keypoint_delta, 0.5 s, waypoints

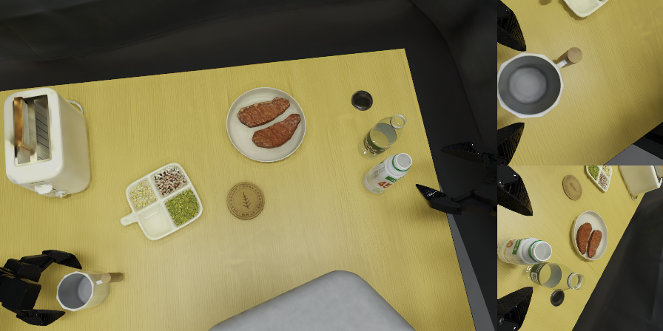R 361 782 213, -60 64 48, 63 1 78, 92. L -388 934 -35, 48 87 -14, -27 -1 -96, 92. Camera 1017, 0 96 26, 100 0 0

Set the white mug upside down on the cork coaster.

R500500500503501504497500497 L507514499501500500500499501
